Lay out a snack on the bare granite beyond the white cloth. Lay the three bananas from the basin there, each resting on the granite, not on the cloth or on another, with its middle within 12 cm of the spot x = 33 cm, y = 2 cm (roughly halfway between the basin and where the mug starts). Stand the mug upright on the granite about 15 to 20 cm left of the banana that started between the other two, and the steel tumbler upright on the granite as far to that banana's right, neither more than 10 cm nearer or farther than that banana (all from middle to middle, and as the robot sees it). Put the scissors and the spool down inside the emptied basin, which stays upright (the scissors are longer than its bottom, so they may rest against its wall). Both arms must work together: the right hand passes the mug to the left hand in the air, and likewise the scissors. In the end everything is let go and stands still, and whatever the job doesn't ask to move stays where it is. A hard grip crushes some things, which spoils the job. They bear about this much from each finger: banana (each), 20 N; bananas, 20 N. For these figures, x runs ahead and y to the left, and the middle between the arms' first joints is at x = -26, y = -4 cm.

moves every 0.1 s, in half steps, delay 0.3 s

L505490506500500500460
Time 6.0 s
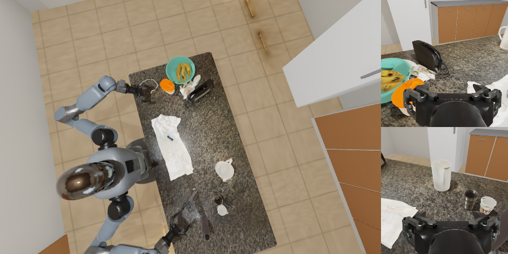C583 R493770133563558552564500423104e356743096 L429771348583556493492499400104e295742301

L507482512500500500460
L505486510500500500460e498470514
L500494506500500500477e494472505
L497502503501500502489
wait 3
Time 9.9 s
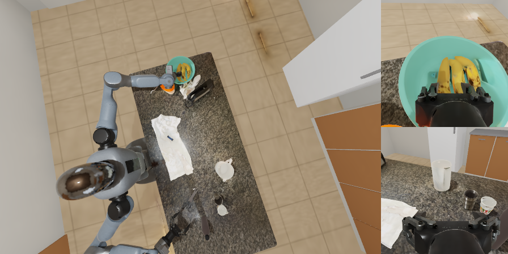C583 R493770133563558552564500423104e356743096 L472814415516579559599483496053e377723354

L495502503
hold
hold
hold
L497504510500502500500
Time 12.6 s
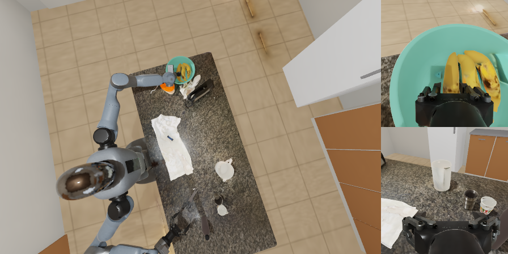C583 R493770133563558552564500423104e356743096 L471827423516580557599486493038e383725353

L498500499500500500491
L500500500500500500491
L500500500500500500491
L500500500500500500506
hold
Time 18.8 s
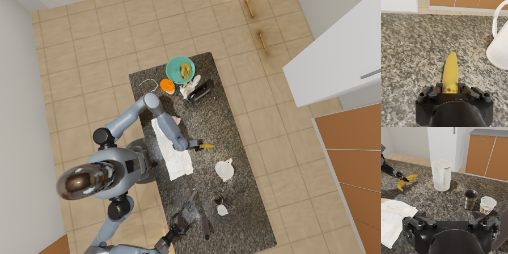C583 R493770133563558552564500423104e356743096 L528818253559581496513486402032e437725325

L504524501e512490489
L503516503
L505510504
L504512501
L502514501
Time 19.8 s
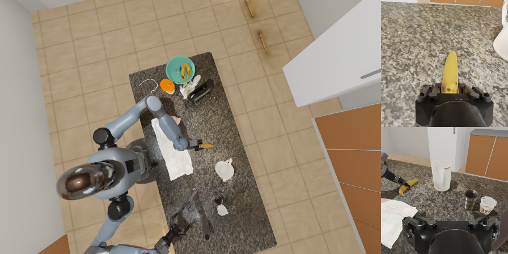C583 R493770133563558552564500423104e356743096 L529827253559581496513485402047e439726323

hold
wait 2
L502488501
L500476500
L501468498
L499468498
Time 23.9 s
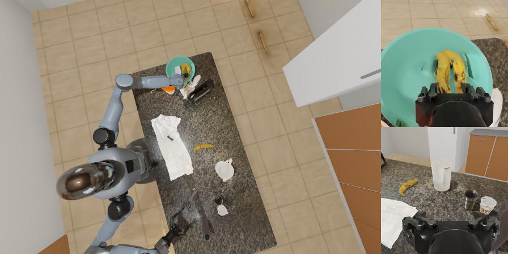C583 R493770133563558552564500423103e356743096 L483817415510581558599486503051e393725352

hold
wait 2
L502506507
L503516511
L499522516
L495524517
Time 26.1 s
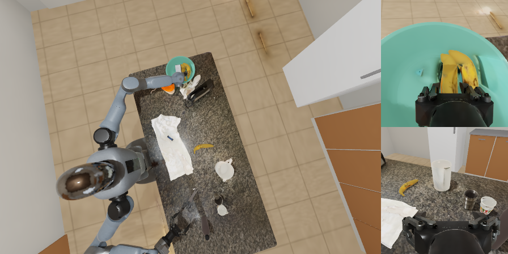C583 R493770133563558552564500423103e356743096 L484826423510581558599486503042e399730350

L498502499500500500491
L498502499500500500491
L498502499500500500491
L500500500500500500491
L500500500500500500495
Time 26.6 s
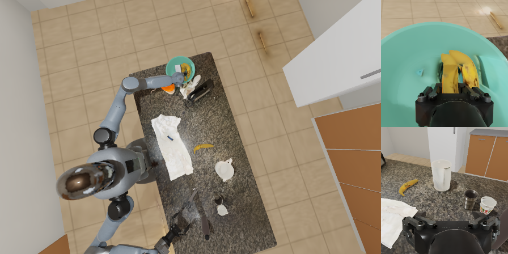C583 R493770133563558552564500423103e356743096 L484826423510581558599486503033e399730350

L500500500500500500495
L494490500500500500495
L490480499500500500506
L489472501
L495466503
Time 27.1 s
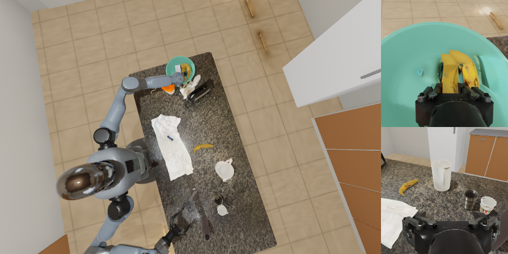C583 R493770133563558552564500423103e356743096 L483826423510581558599486503033e398730350

L494466500
L494466500
L500476500
L504488501
L504494501
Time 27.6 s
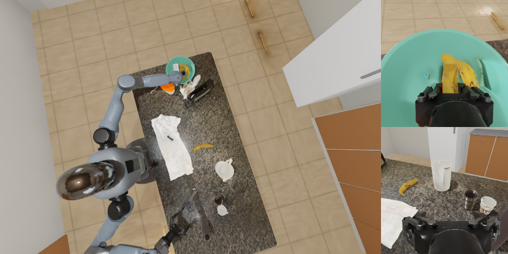C583 R493770133563558552564500423103e356743096 L479821423509581557599486503033e394727351

L503492503
L503492503
L503492503
L501494502
L501496502
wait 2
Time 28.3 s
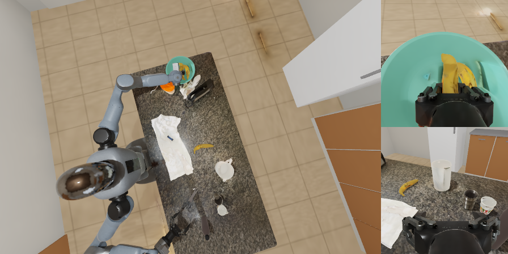C583 R493770133563558552564500423103e356743096 L480819423510581558599486503033e392725352

L529442494499504496500e495484503
L575314479499510483500e479452506
L604200466501516469500e462430508
L572292476503512476500e474454505
L530372482504508487500e480476503
L501456490e489490501
L509466497502502494500
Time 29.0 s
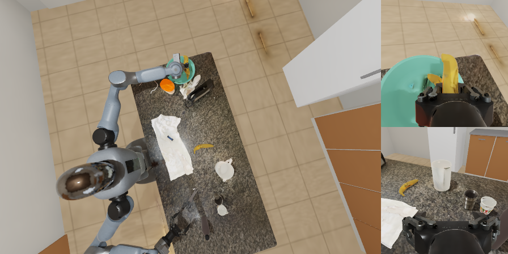C583 R493770133563558552564500423103e356743096 L495776419526578557596471495033e388718353

L503502497
L501506498
L500504500
L500504500
L498504499
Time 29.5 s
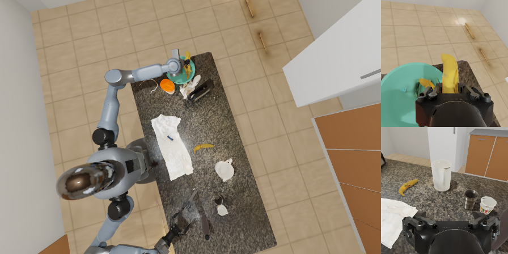C583 R493770133563558552564500423103e356743096 L495770418528577557595471493033e387715353

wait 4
L530510469501510502500e513500498
L601534386510538507500e544502492
L680572260519574514500e583508481
L631560305511556512500e563508485
L620586237509570513500e571512477
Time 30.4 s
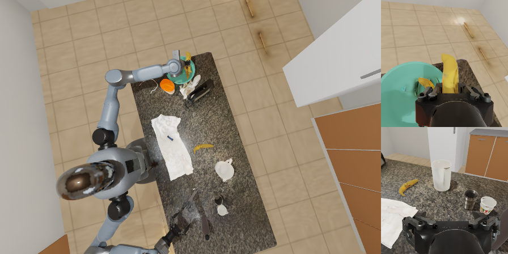C583 R493770133563558552564500423103e356743096 L502773411532576557595473484033e391716352

L613622129511598514500e594520463
L580608177502580513500e578518469
L512606172498578512500e571522465
L470606145499586510500e578526456
L461594196494568513500e566522461
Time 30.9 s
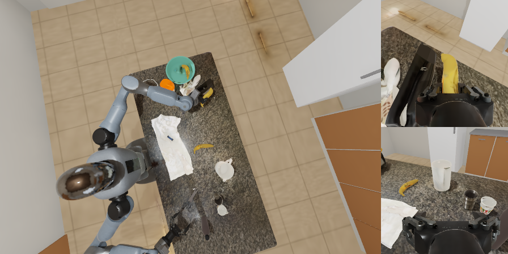C583 R493770133563558552564500423103e356743096 L534798333556577530561486422033e410719345

L435564284495550509500e542518471
L454534359497536503500e529512479
L457528385496526505500e522510483
L489506482
L505498506
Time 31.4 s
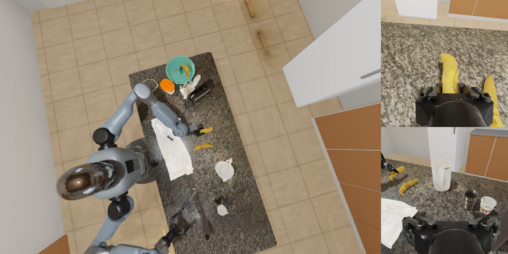C583 R493770133563558552564500423103e356743096 L525816271559581497514485402033e423723338

hold
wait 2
L501508502
L502520501
L500528500
L500530500
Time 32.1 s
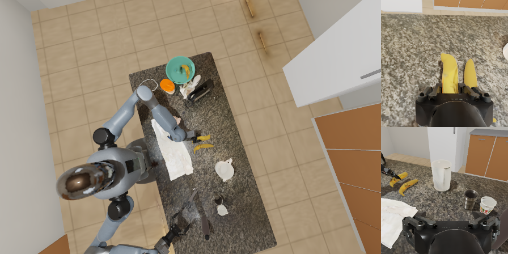C583 R493770133563558552564500423103e356743096 L524817269559581496513486402033e426725336

L500526500e511492493
L500524500e511488491
L501516502
L505512504
L504512499
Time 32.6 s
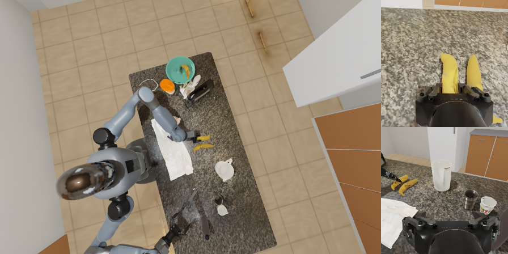C583 R493770133563558552564500423103e356743096 L524824269558581496513486402033e427726335

L501516498
L500510500500502500519e506490495
L500504500500502500519e505486497
L501498502500500500514
hold
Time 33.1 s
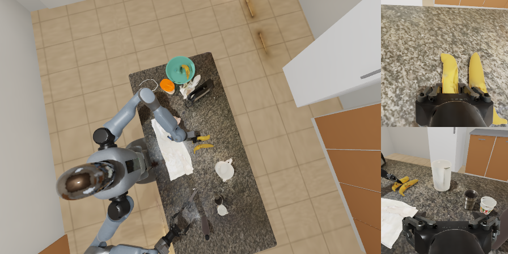C583 R493770133563558552564500423103e356743096 L524827269559581496512486402037e428726334

hold
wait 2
L500488500
L500476500
L498470499
L499468498
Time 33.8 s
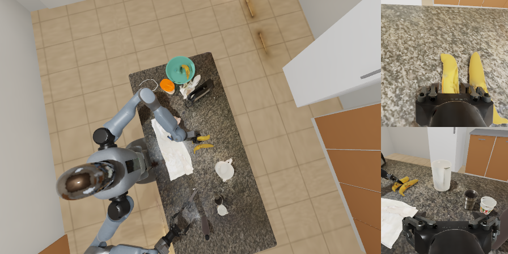C583 R493770133563558552564500423103e356743096 L524826269559581496513486402051e428724334

L499470498
L499468498
L499480498
L499492498
hold
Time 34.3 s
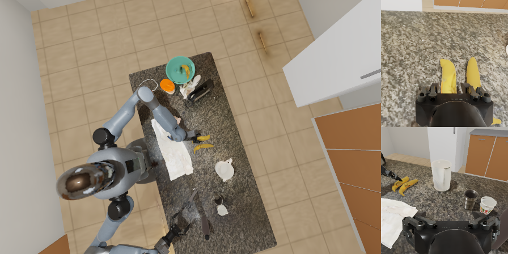C583 R493770133563558552564500423103e356743096 L524819270559581496513486402051e427721335

hold
L517486541501488498500e492500506
L561446654503454490500e470496522
L592392807506412481500e442490541
L563416730505436485500e458492529
L518400781500422485500e447492532
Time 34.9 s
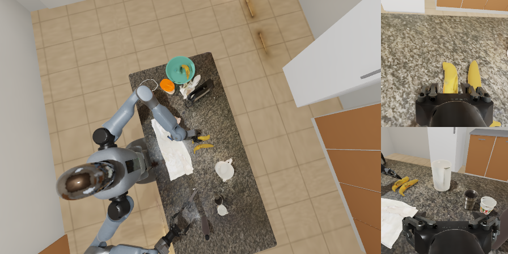C583 R493770133563558552564500423103e356743096 L528815281560580504525486404051e424720337

L448376883492384485500e420492543
L455398806496410486500e436492533
L399416760487416488500e438494527
L332428761476400491500e427496528
L368436717484424489500e439496523
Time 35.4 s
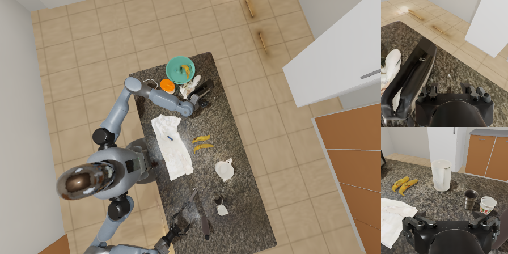C583 R493770133563558552564500423103e356743096 L529787362547572551585478452051e409718346

L392464631486446492500e459498513
L413482574485460495500e472500508
L439484563493472496500e477500506
L488496513498494499500
L506500493
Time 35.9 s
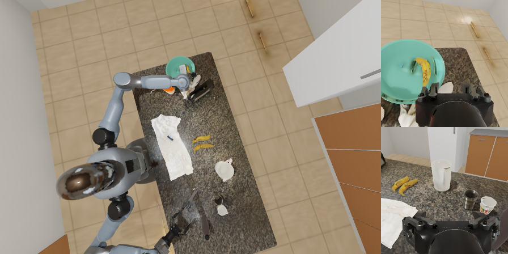C583 R493770133563558552564500423103e356743096 L498775403518579558595470512051e397717351

hold
hold
hold
L502526507e504508499
L504586528499496502500e518528495
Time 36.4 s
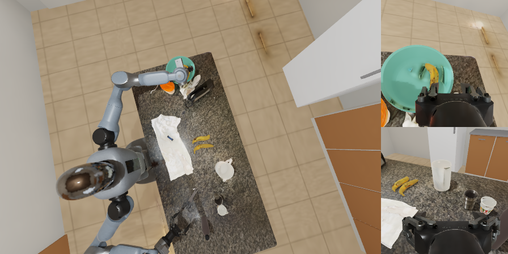C583 R493770133563558552564500423103e356743096 L497775405516580558594470515051e396719351

L495660551499490504500e532552491
L477698564502488507500e536568486
L458684565506490508500e527566485
L459626546504492507500e516546490
L477554522501496502500e508522494
L496508507
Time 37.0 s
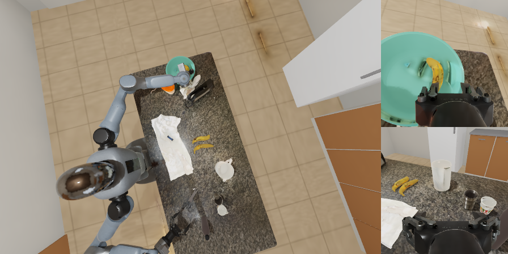C583 R493770133563558552564500423103e356743096 L496810416512579560594471519051e401727349

hold
hold
hold
hold
hold
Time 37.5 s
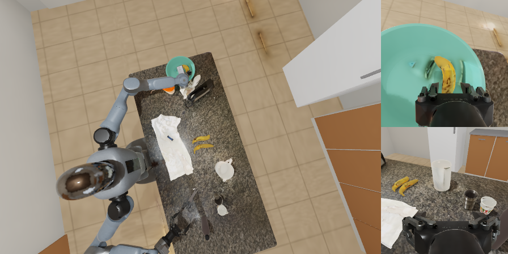C583 R493770133563558552564500423103e356743096 L493816419510579561594472520051e403732348

hold
L502510507
L502518513
L501522519
L500522521
L500522521
L498522520501500502500
L500520521
L500520521
